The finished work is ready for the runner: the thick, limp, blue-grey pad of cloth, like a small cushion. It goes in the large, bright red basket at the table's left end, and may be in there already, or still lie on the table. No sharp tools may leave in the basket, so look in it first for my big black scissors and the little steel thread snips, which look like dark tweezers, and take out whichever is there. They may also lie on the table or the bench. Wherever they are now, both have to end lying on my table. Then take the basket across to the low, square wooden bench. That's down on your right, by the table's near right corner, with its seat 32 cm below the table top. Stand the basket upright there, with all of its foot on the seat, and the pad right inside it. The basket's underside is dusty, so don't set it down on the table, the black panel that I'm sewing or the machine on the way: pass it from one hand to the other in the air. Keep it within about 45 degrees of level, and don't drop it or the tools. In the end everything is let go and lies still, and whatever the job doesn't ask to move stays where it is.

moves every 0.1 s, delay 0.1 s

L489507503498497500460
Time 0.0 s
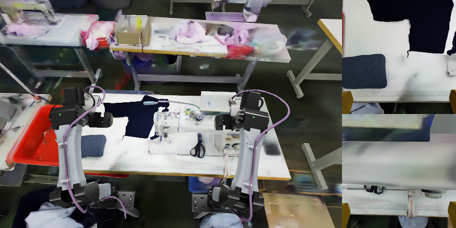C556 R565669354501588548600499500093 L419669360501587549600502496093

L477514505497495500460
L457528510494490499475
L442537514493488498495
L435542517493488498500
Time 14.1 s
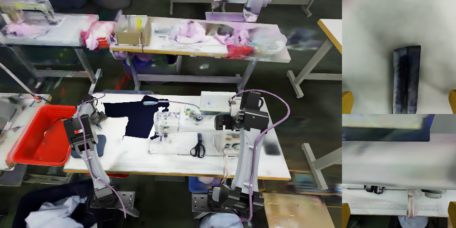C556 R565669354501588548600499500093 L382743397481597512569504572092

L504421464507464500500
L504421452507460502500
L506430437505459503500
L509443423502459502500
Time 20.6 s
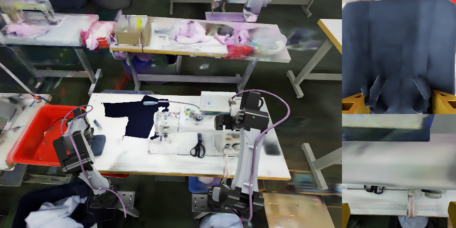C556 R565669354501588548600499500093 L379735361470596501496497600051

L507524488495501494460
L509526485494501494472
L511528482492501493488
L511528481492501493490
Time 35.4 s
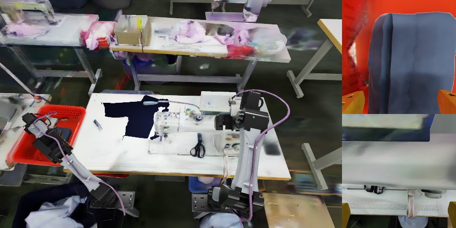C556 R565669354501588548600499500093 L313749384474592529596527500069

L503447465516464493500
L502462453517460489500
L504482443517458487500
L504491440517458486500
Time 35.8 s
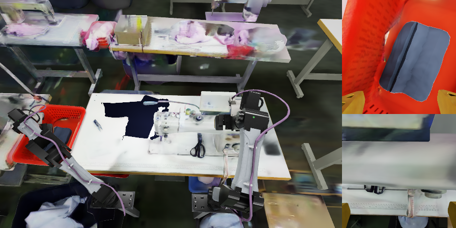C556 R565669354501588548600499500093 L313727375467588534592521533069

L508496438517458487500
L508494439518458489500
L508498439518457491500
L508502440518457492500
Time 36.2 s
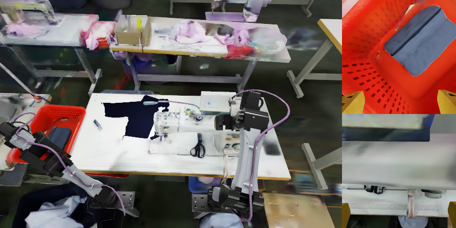C556 R565669354501588548600499500093 L317722354464587533572504569069

L508513446518457491500
L508520451519458491500
L506524463520464491500
L504524472520469492500
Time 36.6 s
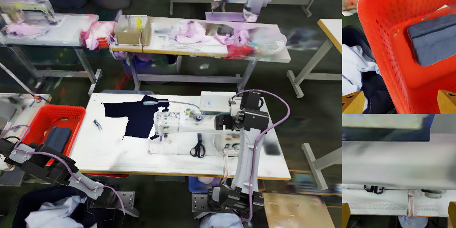C556 R565669354501588548600499500093 L321723336459586531538486591069

L500519483519477494500
L499515489517483496500
L498511495512489498500
L499509497507493499500
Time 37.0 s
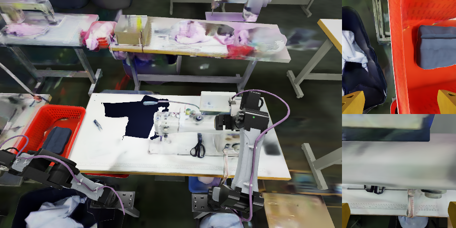C556 R565669354501588548600499500093 L322727330458584535516469594069

L499507498504496499500
L500508497502497499500
L501510497501498499500
L501510496
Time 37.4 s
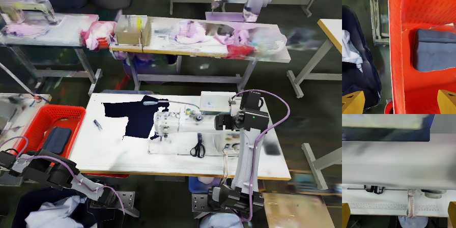C556 R565669354501588548600499500093 L321727330456582537513465593069

L501509496
L501507496
L500505498
L500504499
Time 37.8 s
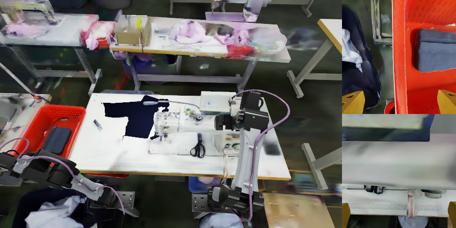C556 R565669354501588548600499500093 L321728330456582537512464593069

L500503500
L501503500
L501503500
L501503500
L501503500
L501503500
L501503500
L501503500
L501503500
L501503500
L501503500
L501503500
L501503500
L501503500
L501503500
L497515507504501499500
L493527514509502499500
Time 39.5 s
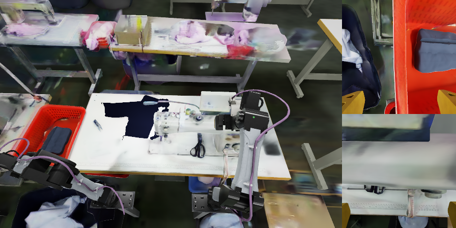C556 R565669354501588548600499500093 L321729330456582537512464593069

L491527515510502499500
L488526519511502500500
L483517520511502503500
L481514521510502505500
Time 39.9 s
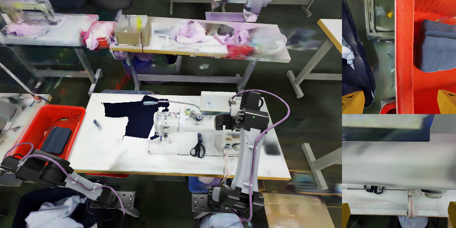C556 R565669354501588548600499500093 L321741333461582543511458590069

L486507516508501504500
L486502516506501505500
L486499516504501505500
L486502515503501504500
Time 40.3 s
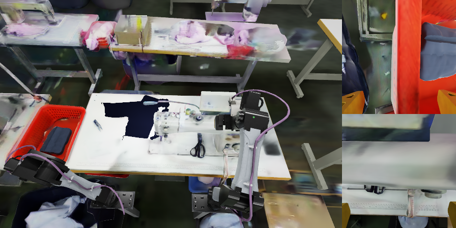C556 R565669354501588548600499500093 L318746336460579547510453588069

L487502515503502503500
L485498515503501504500
L483493514503501506500
L482491515503501506500
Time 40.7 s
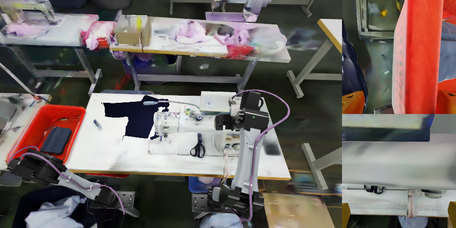C556 R565669354501588548600499500093 L318751337462579548509452587069

L482492515502502506500
L482492514502501505500
L485491512502501505500
L486489510502501505500
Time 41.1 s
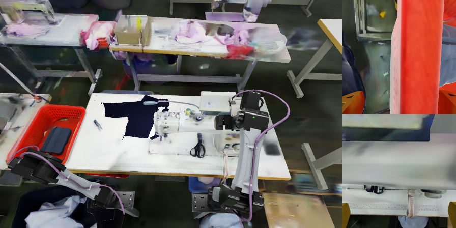C556 R565669354501588548600499500093 L316753339462579548510452587069

L487488509502501505500
L487488508502501505500
L488488508502501505500
L488488508502501505500
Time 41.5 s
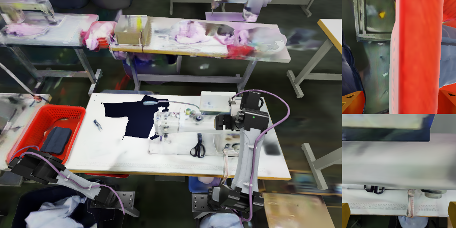C556 R565669354501588548600499500093 L316753340461578548510451587069

L490489508501501504500
L493493506501501503500
L498497503
hold
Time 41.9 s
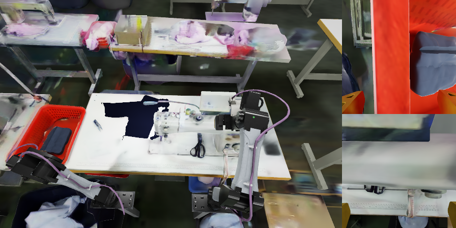C556 R565669354501588548600499500093 L313750342458576550513451586069

L501502499
L501502499
L501502499
hold
hold
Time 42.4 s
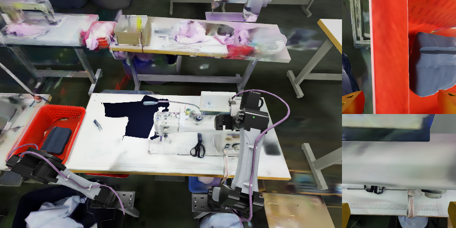C556 R565669354501588548600499500093 L313750342458576550513451586069

hold
L501501500500500499460
L501501500500500499460
L501501500500500499460
L501500500500500500469
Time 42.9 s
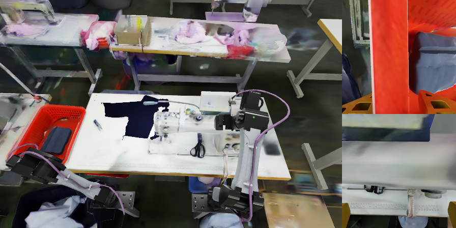C556 R565669354501588548600499500093 L313750342459576550513450586027

L501500500500500500476
L501500500500500500476
L501500500500500500476
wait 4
R500500500500500500477 L502492499498499501490
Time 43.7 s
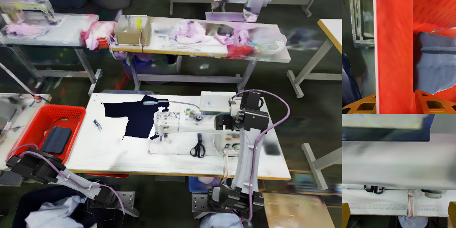C556 R565669354501588548600499500093 L313750342459576550513450586024

R500500500500500500477 L503483498497499501490
R500500500500500500487 L503466497497499503490
L503449496497499504490
L502425494499501506490
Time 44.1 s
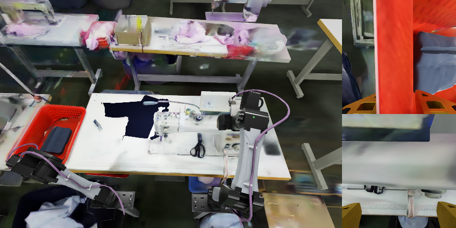C556 R565669354501588548600499500070 L314749342459577549512451587024

L498405494503502509490
L494388498508505512490
L490376500512507515490
L492369501516509516490
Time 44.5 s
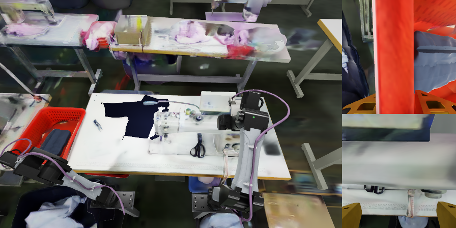C556 R565669354501588548600499500070 L317736337461581544510457590024

L497364503519510516490
L506361506521510515490
L514362507522511514490
L526365508522511513490
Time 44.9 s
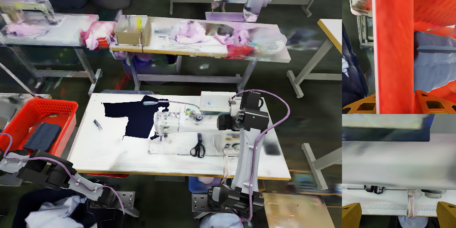C556 R565669354501588548600499500070 L315711333458577549514453587024

L534368508521511511490
L546373509520510509490
L553376511520509508490
L565383514519509506490
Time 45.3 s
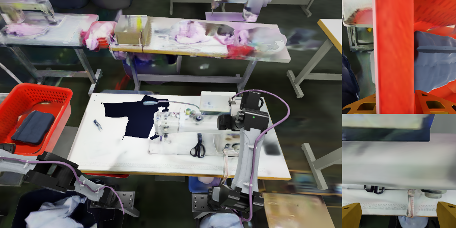C556 R565669354501588548600499500070 L320686332458571556518446582024

L573389517519508503490
L582399522518507500490
L588409526517507497490
L595421531516508495490
